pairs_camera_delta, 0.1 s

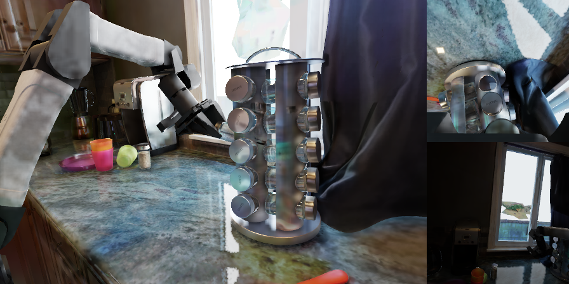R 22 -30 588, 61 79 3, 53 -44 72, 41. Camera 301, -5 -97 -23

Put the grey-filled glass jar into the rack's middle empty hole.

position x=+1 y=-4 z=-4 rotation rx=-0.5 ry=+0.3 rz=-0.9 grip=-41
